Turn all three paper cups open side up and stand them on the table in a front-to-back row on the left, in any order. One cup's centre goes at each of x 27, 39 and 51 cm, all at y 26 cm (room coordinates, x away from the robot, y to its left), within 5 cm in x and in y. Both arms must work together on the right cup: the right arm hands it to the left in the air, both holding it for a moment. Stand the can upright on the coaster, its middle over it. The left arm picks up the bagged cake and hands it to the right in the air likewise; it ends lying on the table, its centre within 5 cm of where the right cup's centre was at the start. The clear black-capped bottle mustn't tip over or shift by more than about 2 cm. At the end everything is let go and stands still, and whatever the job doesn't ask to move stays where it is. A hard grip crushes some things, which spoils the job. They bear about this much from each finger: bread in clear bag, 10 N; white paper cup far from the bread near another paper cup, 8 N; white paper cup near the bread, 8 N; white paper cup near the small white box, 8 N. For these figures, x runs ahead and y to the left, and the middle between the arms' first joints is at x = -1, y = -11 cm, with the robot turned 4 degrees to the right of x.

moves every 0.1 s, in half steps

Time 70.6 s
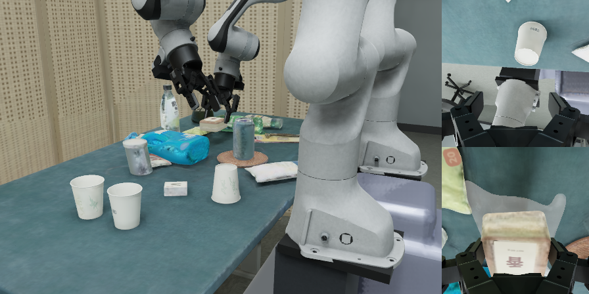C518 R497590604480591462588500453067e578454572 L493555495538574444565522573074e532443453

R497566523503494497500 L535564476484554472500
R498544520503496497500 L533566477484556472500
R497528519503496497500 L530568478486556473500
R496518517 L524570481486554473500
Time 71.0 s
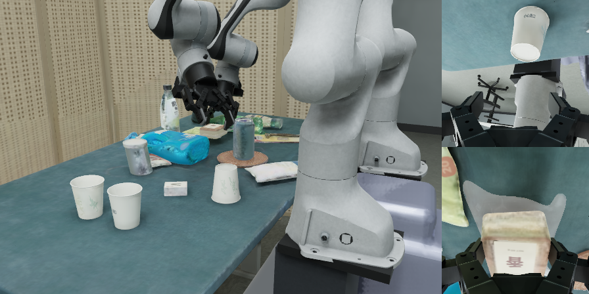C518 R497595605481591462589500454067e575457575 L500563491529565430584517551074e530446458

R498516516503496497500 L520572480489554474500
R500516515503496497500 L510556487491538480500
R502518514503496497500 L506554489492536482500
R503518512 L500550491492534482500
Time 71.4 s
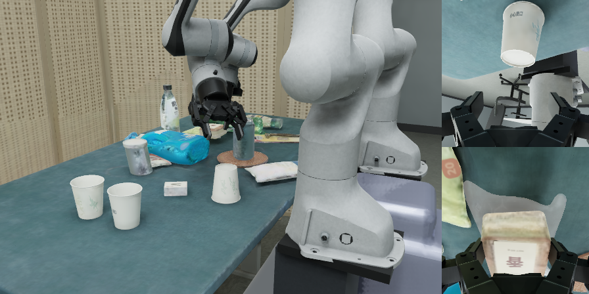C518 R496595606482591463589500455067e575457575 L503571489520559422594511532074e528448463

R502514510 L500548489493534484500
R501510506 L499540494494526487500
R500504504 L498536496494526487500
L494534496494526487500
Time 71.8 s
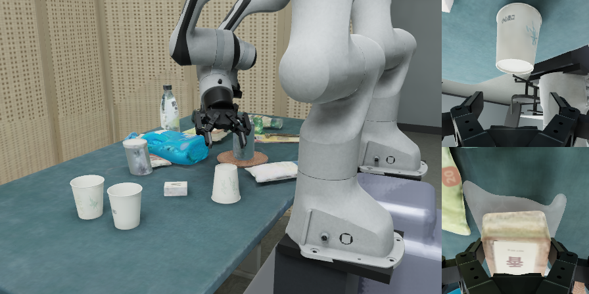C518 R497597607483591463590499456067e574459577 L504575487513556418598507520074e526450466

R500496500 L494532496494526487500
R499494498 L494532496494524487500
R501496497 L497532497494522487500
R501496497 L495532498495518489500
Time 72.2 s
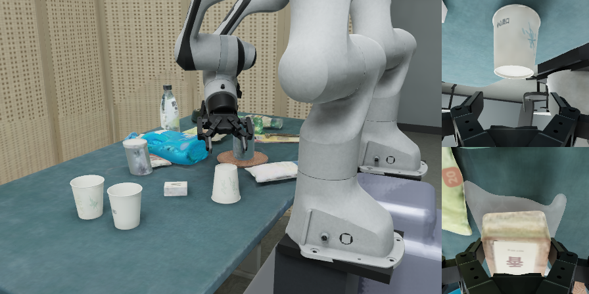C518 R496597607483591463590499456067e574459577 L505577486507554416599503510074e526451467

R501496497 L495532498497512493500
R501496497 L493528499498508495500
R501496497 L492522501498506495500
R501496497 L492518501498506496500
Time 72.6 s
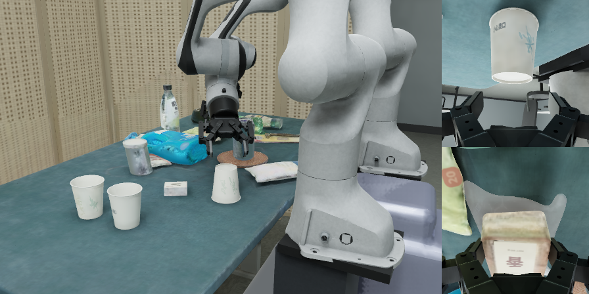C518 R496597607483591463590499456067e574459577 L505579485506554416600502508074e525451468

R501496497 L490516502498506496500
R501496497 L491514504498506496500
R501496497 L491514504498504496500
R501496497 L493514503
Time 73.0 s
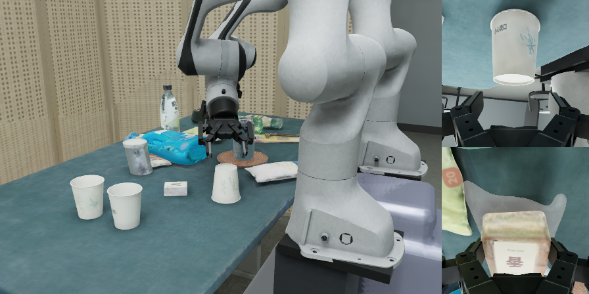C518 R496597607483591463589499455067e574459577 L505580485505553416600501507074e524452469

R501496497 L495510504
R503498497 L495506504
R503498497 L494502507
R503500497 L495498504
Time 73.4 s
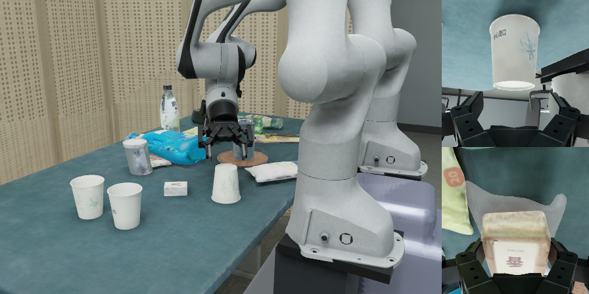C518 R496597608482591463589499455067e574459576 L504582486505553415600500506074e523453470

R505500496 L496496502
R503500497 L497494499
L501496497
L503496497
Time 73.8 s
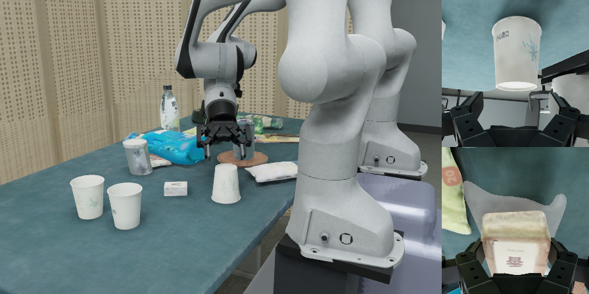C518 R497597607483591463590499455067e574458576 L504582486505553416600500506074e523453470

L503496497
L503496497
L503496497
L501496497
L501496497
L501496497
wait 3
R500516500 L501508487
R500530500 L502518475
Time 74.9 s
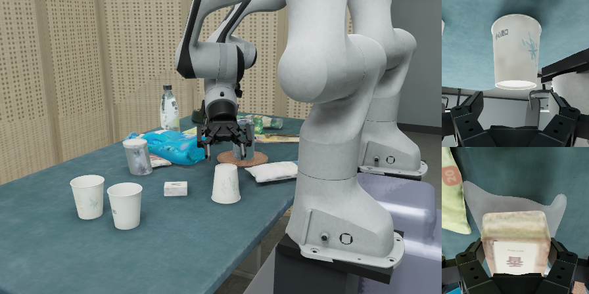C518 R497597607483591463590499455067e574458576 L504582485506552415600500506074e523453470

R500534500 L502536455
R496536502 L502552440
R495532502 L502558440
R491526504 L504556444
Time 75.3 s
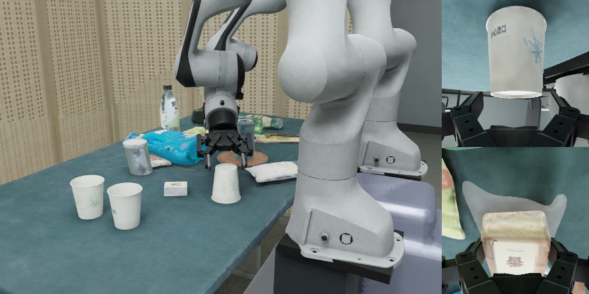C518 R498599606483592463589498455067e574459577 L504586478505552414600499506074e522453470

R491520504501500502518 L505546461
R489518505501498502518 L502538475
R491516504499498503518 L500528489
R491516504499498503506 L498524496
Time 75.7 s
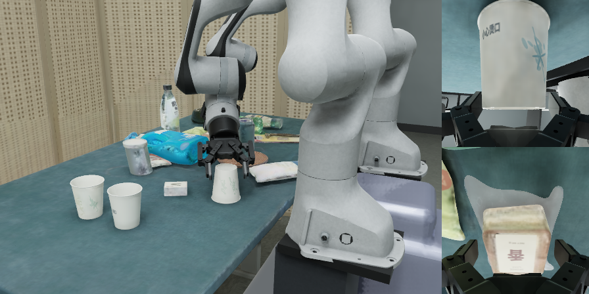C518 R498600606483592464589498455085e574459577 L505589473505551414600499505074e522453470

R492504508 L497520499503498503474
R493490510 L497520499503498503474
R497458512 L499520498503498503474
R503428512 L499520498503498503489
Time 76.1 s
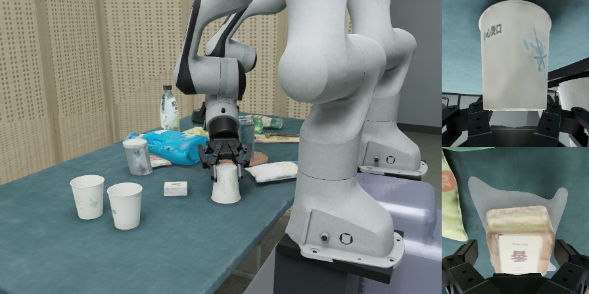C518 R497599607483592464589499455085e574459577 L504590473505552415600499505048e522453470

R508424509 L501518497
R516404502499496503500 L502514499
R523396492497496503500 L503510501
R526410489 L503508501
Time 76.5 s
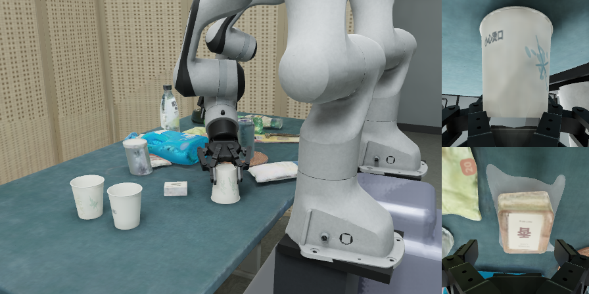C518 R495588608481591463590502457085e578455573 L504591473505553415600500506048e521454470

R529408476496490506500 L503502501
R530408465496484511500 L501496502
R529422466497482512500 L501492502
R525416452494476520500 L495476504517502499500
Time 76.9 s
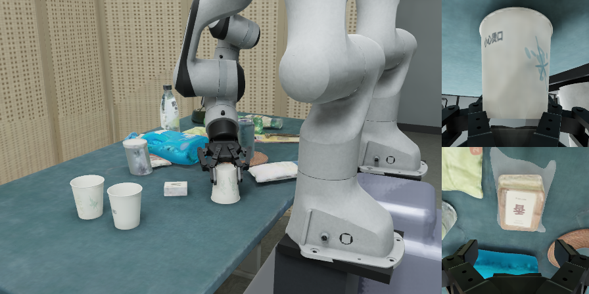C518 R496577605480590461593505463085e583450568 L504591473505553415600500506048e521453469

R521408438492472527500 L491460508533504496500
R516406427490468533500 L485446511546506495500
R516406421491468534500 L482428510551508493500
R517424434492474527500 L490426502543506494500
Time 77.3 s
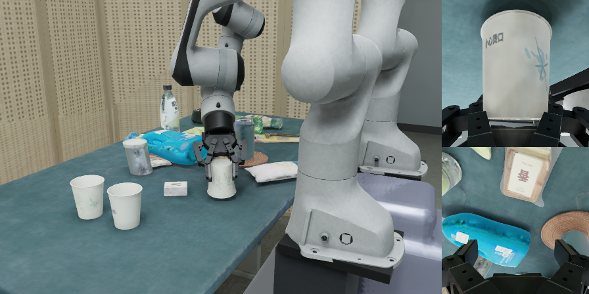C518 R496566596474585455596517477085e589446562 L501589476504568426600497503048e527447461

R515430430492474527500 L496424500543506494500
R511434425492472527500 L501428502545506493500
R509444435493476525500 L503440503538504492500
R508444429492476527500 L499440503541504493500
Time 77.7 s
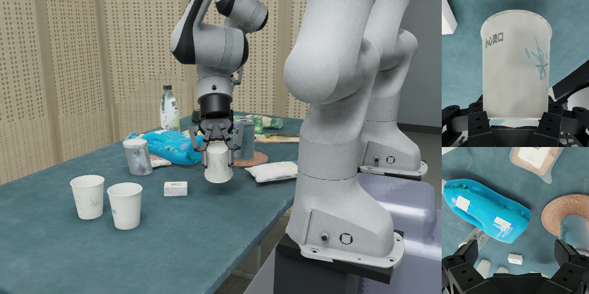C518 R496558587471581449596527489085e594443557 L499582477504580440600495500048e541441449

R505440421491474530500 L496440506544506492500
R506448430492476527500 L497450508540504491500
R506446423494474527500 L494446507542506492500
R503446416493472529500 L493444510547506493500
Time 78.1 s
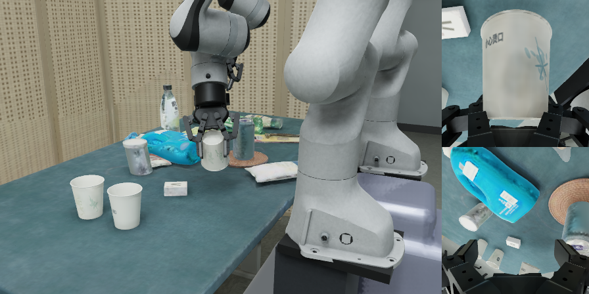C518 R495552578469576442592538500085e596442553 L496576478505589455600493497048e551439439

R501452423494476527500 L496450511541506493500
R499452418492476527500 L494448511544506492500
R498452411493474529500 L492446517547508493500
R499458424494476527500 L497454519542508492500
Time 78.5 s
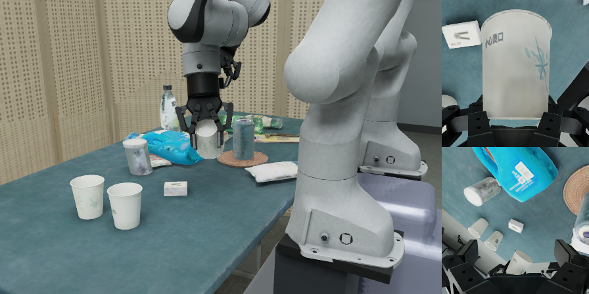C518 R493547567468570436587549511085e598441550 L492571479507596472599491493048e558439432

R499458418493474529500 L494452520545508493500
R496458412492472532500 L493452525549508492500
R499462424492478527500 L498458525545508493500
R497462418492476527500 L495456528547510493500
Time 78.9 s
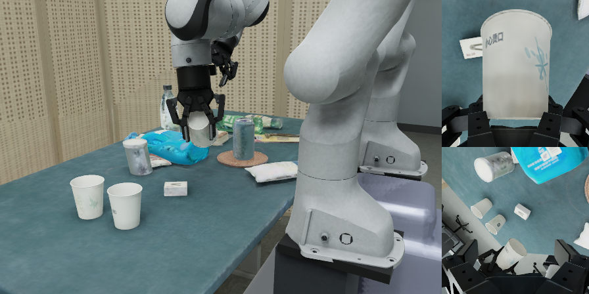C518 R491543556469565430578559520085e599440547 L488567480509599490599490490048e562440425

R496462412493474529500 L495454533550510494500
R497464423494476527500 L499458533545510493500
R496466417493476529500 L496458535548510494500
R495466413492474532500 L493458538551512493500
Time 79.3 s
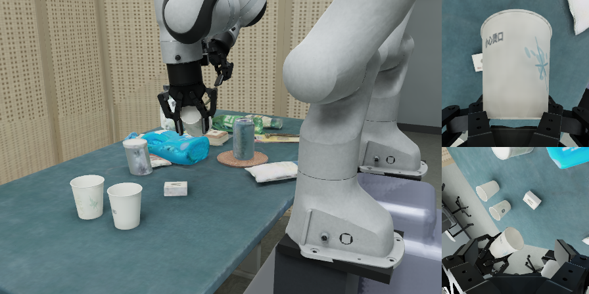C518 R489540545471559425568568528085e599440546 L484563482511599508599490487048e563441421

R498468425492478527500 L495462539547510493500
R495472419493476529500 L491460539550510494500
R493472414491472530500 L484458544552512495500
R493476424492476527500 L486458543546512495500
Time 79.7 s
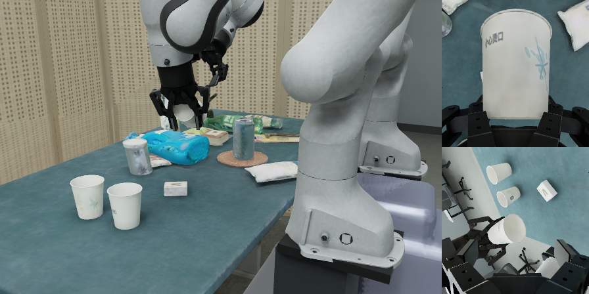C518 R488538533474555420555576534085e598440545 L480561484514596526598490482048e561441417

R489480420490474528500 L481458546548512494500
R482482414489472531500 L476458550552512495500
R481484427488476527500 L480464548546510495500
R475490423488476527500 L474470544546510495500
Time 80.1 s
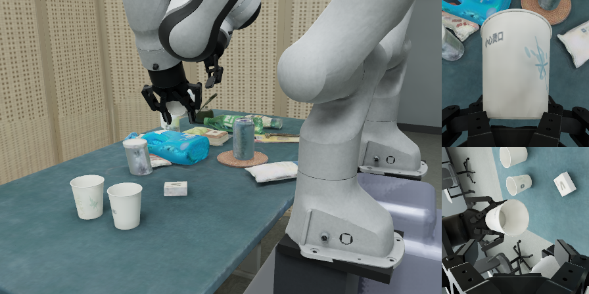C518 R487536522479551416541582539085e597441544 L477558487516588544597493479048e557442413

R472492427488476527500 L472474545543512494500
R471494430487476525500 L470476546543512494500
R476494449489482520500 L478478540533512495500
R475494458488484518500 L483478540533512495500
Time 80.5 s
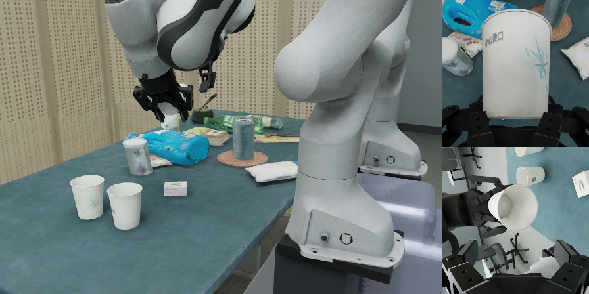C518 R485537512484547413529586541085e593442545 L472557488518581556597495477048e552441413

R476494465490486517500 L487476541533512495500
R478494466489488516500 L487474541533512496500
R480494465489490514500 L488474538531510497500
R482494469490490513500 L489474535530510498500
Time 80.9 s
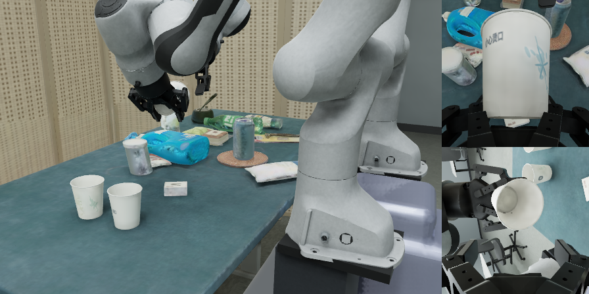C518 R484538508486545412522588541085e590443546 L470557490520575563597496475048e547441415

R482494473490492513500 L492474536527510497500
R482494475490492513500 L494472535535510496500
R483494477490492513500 L493472538542512497500
R483494477492492512500 L491474534547512497500
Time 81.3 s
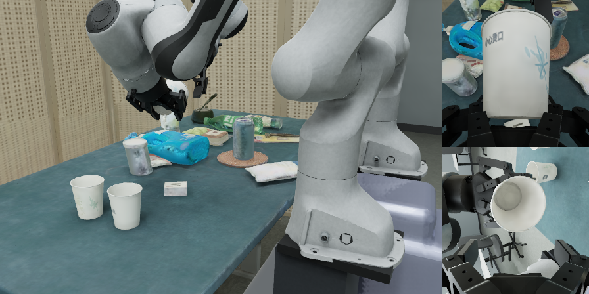C518 R483539506488544411517589541085e588443547 L469556491523566571596496472048e544441417

R483492481491496510500 L490476533537510499500
R485490487492498508500 L491476530526508500500
R487490490492498508500 L493474534520506502500
R488490492494498507500 L496468535519506503500
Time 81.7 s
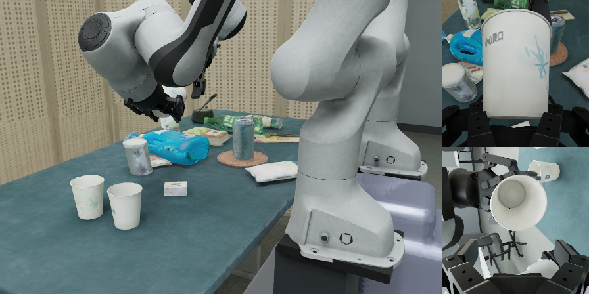C518 R482539504489543410516590541085e587444548 L469557491525562575596497471048e540441420

R488490492493500505500 L497468534519506503500
R488490492493500505500 L497468532519506503500
R490492493493500505500 L496474526514504503500
R496494495495498504500 L498484516510504502500
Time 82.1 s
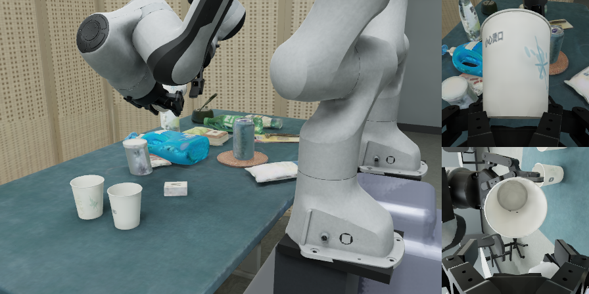C518 R481538504488541410514591540085e587444548 L468554494526557578595499469048e540441420

R499496498 L499494507
hold
hold
hold
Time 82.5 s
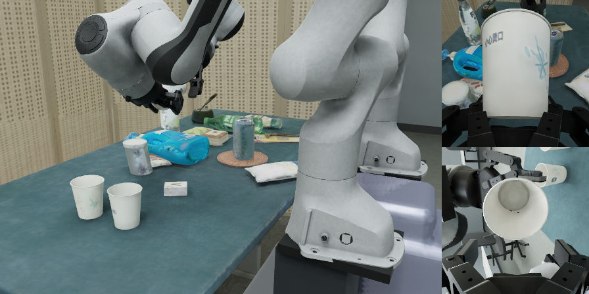C518 R481538503488540409513591538085e586444548 L468553495526556579595501468048e539441421

hold
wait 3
R496504491
R491510480
R478518466497500499500
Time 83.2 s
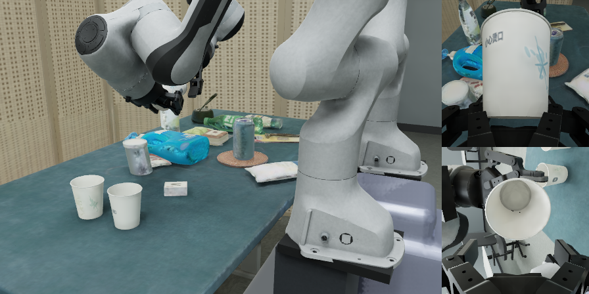C518 R480538502488539409513592538085e585444548 L468553495526556579595501468048e539441421

R470524456
R464528457497498499500
R464526463
R465520474498500501500
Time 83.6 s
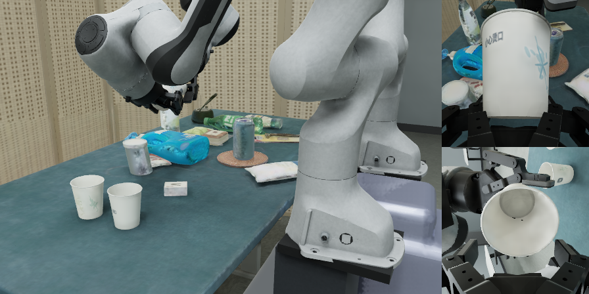C518 R477540497490537408513592536085e581446549 L468553495526556579595501468048e539441421

R464516483498500501500
R468512488
R469510489498500501500
R473510488
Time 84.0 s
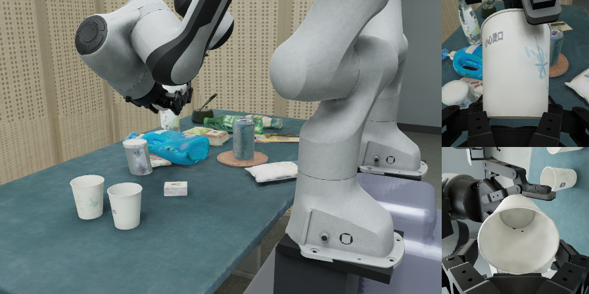C518 R474541496490535407513593534085e577448551 L468553495526556579595501468048e539441421

R473510488
R474510490500500500500
R481510491
R485508491
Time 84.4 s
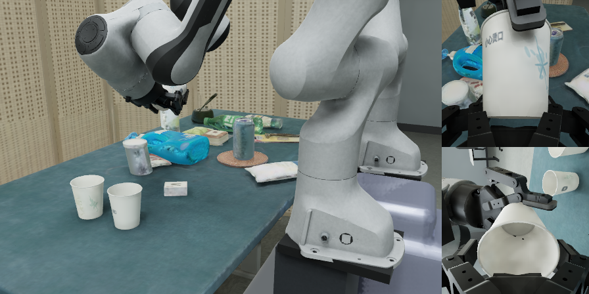C518 R471542495490534407513594533085e575450552 L468553495526556579595501468048e539441421

R490508493
R492506492
R494504492
R494504492
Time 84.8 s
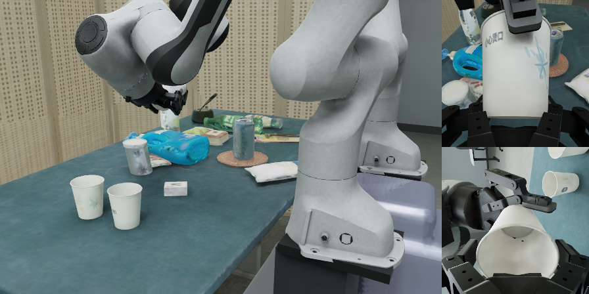C518 R471542495490534407513594533085e574450552 L468553495526556579595501468048e539441421

R495504493
R496504495
R497504499
R499504503
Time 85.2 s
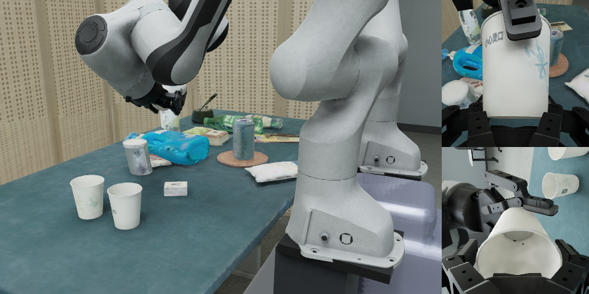C518 R470542494489535407512593534085e574450552 L468553495526556579595501468048e539441421

hold
hold
hold
hold
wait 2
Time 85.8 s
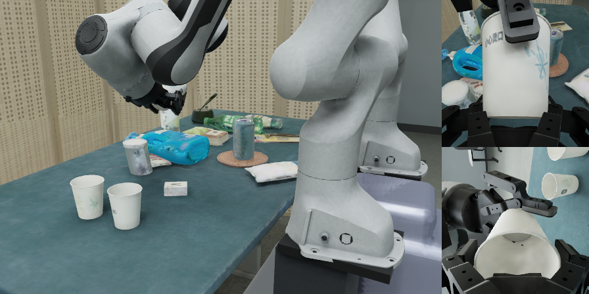C518 R470543494489535407513593534085e574450552 L468553495526556579595501468048e539441421

hold
hold
hold
R502498504500500500481
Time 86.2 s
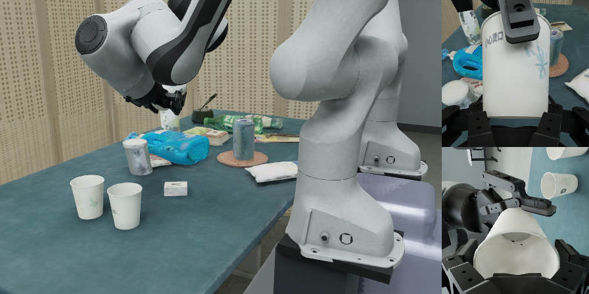C518 R470543494490535407513593534084e574450552 L468553495526556579595501468048e539441421

R500498504500500500481
R500498504498500501481
R501498502498500501495
hold
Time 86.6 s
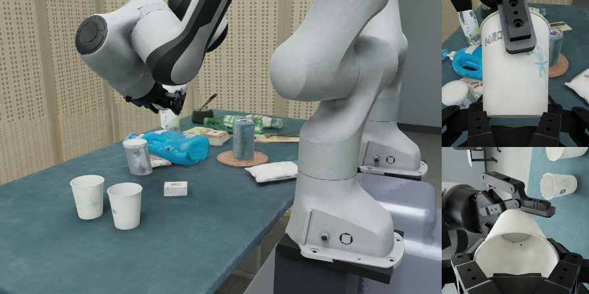C518 R470543495490535407513593534065e574450552 L468553495527556579595501468048e539441421

R500498500
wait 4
L500500500500498500526
L500500500500498500526
L500500500500498500526
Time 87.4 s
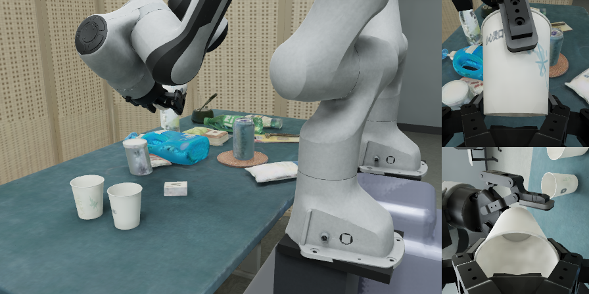C518 R470542495490535407513593533065e574450552 L468553495526556579595500468066e539441421

R498502501 L500500500500500500514
L495488483500500500513
L489474465500500500511
L480460443500500500511
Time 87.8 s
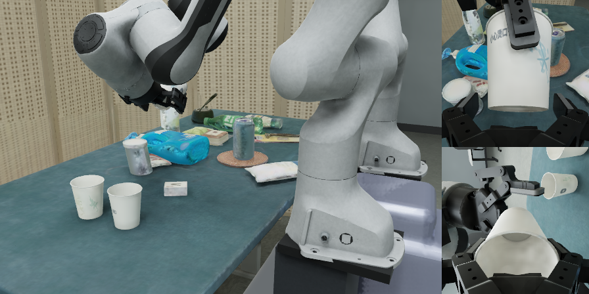C518 R470543495490535407513593533065e573450553 L467553494525556579595500469084e539441421

L474450426
L472444416
L480458434
R502502490509504496500 L480462434496504500500
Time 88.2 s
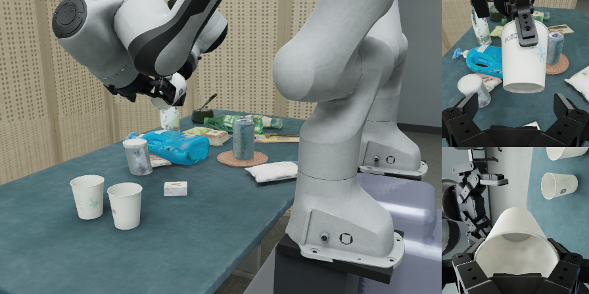C518 R470543495490535407513593533065e573451552 L461545483524555580596501471085e543441416

R505504482518508490500 L479466433491506500500
R510504474526512484500 L474462426489506500500
R513500475524512485500 L480470439491506500500
R526500456528512484500 L476470434487506501500
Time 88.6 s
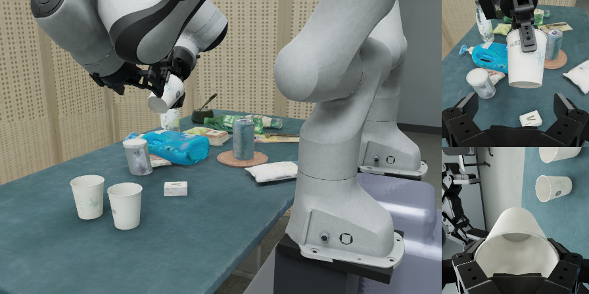C518 R468544492488541409519591538065e574450550 L457539474523557579596501471085e545441414

R537504445531514482500 L476472430484506503500
R546510430536516478500 L470468421479504503500
R544508446531512482500 L476474436484504503500
R541510445531512482500 L475472432481504502500
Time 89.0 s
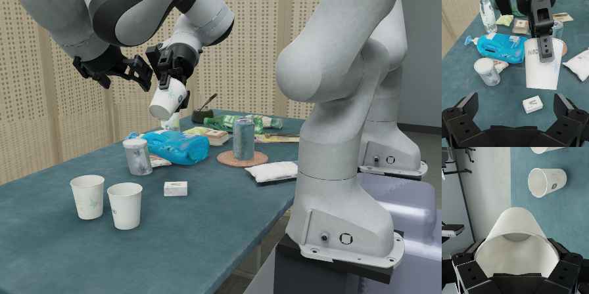C518 R471545481488552416528584548065e577448544 L452534465522563575596502471085e546441414

R535514445531516482500 L473474429477504503500
R531520441533518481500 L467472420473504503500
R528514455526514484500 L474478435479504503500
R526516449529514485500 L473476433477504503500
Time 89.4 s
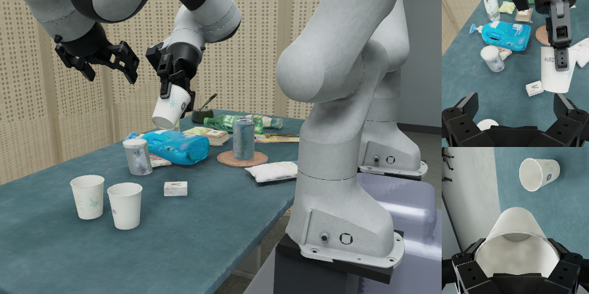C518 R474548471488563423537575555065e579447540 L446529456519569569596502472085e546441414

R524520450530516483500 L468480427475504502500
R520524441533518481500 L462478418470504502500
R516518452525516487500 L470486432474504500500
R509522446525516487500 L464488428472502501500
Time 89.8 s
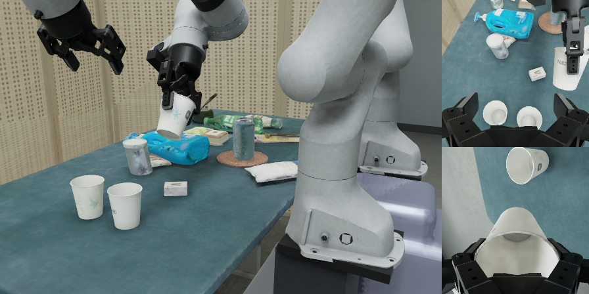C518 R477551463490573433546563563065e579447536 L442524447516576563596504472085e546441414

R502530445525516487500 L460490424470502500500
R496540436528518484500 L453488413465502500500
R492532447521516489500 L462494429471504499500
R489540444521516489500 L459492426471504498500
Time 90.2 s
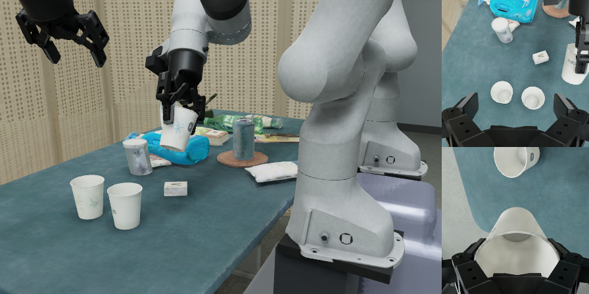C518 R479556454493582443553551567065e576449532 L436520439512582556596504473085e544441416

R488546447523518488500 L456492423469504498500
R488552442526520484500 L451488412465504500500
R487538451518516490500 L459492426470504500500
R487546449519516489500 L462492427471504499500
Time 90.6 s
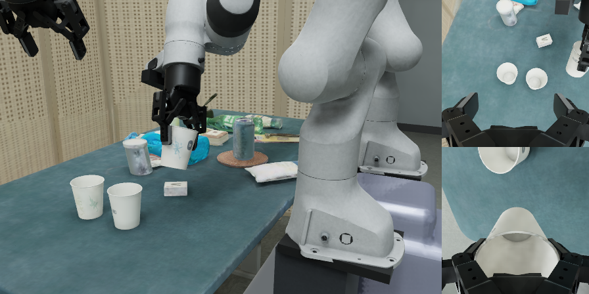C518 R479564447497589454561539569065e570453527 L430516430510587548597504474085e540441420

R485554452523518488500 L462492427471506499500
R484560453527520486500 L461492425471506499500
R487570451528520484500 L466496432473506499500
R486576454528520484500 L473500444475508498500
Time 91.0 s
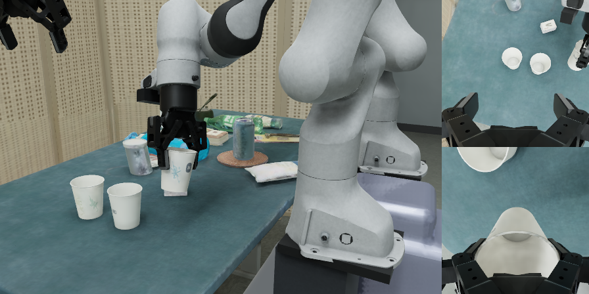C518 R479574441501594466568524569065e564459521 L424513423507591541597504475085e536441423

R485574461526518484500 L482504453479508496500
R483552470519514489500 L488506464483508496500
R482542479518514492500 L493508470485508496500
R482530488518514492500 L498510475488508497500
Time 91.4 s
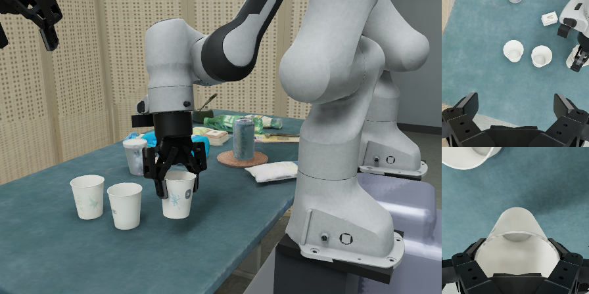C518 R479585438508597476573511567065e558467514 L422512420507592538597503475085e534441426

R485524491518514492500 L500510476488508497500
R486518489517514495500 L501510478489508496500
R486514489515512495500 L501510478489508496500
R488512488514512496500 L499508483489506496500
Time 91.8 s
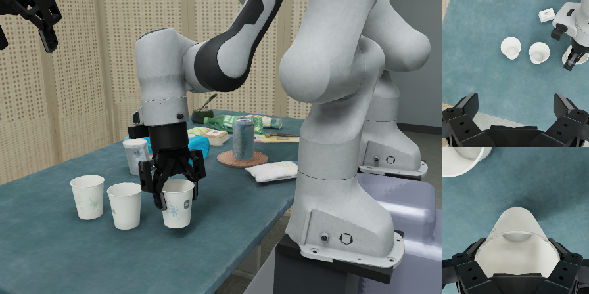C518 R479590438512598483576501565065e556472510 L423513419508593535596502473085e533441426

R488504488509510500500 L497506488492504497500
R487502490505508502500 L498504495
R490502491504506505500
R490504493504506505500
